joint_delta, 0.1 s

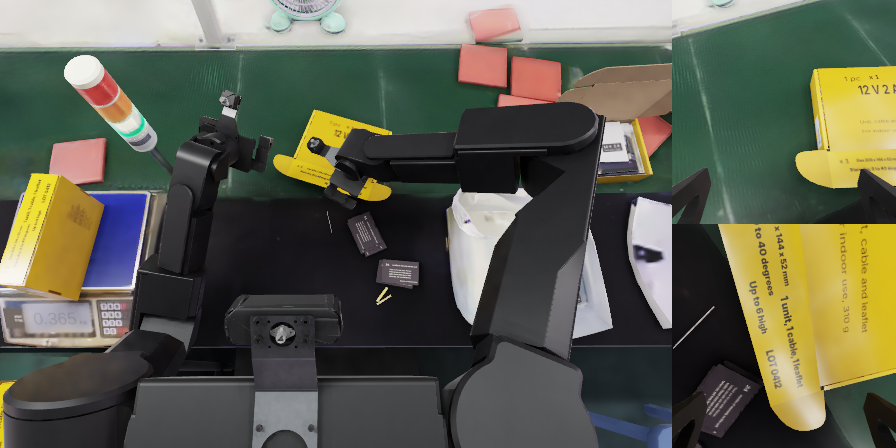R joints -81 24 113 -94 -78 -17 61, 443 -85 101, 15 -1 -99, 85 -51 13, 98. L joints 21 -11 -12 105 19 -4 -73, 504 131 190, 71 -29 -64, -38 -93 0, 92. Camera 56 -46 892, 34 0 -94, -1 -100 -1

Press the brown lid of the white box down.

R490507495492498498502501 L500500500500500500500499
